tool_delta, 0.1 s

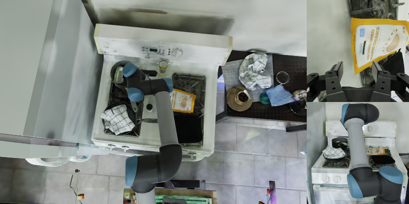R 38 1322 328, 55 79 -26, 76 -61 -24, 48. Camera 1597, 0 98 21, 100 0 0

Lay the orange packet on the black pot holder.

R506498504490507496500
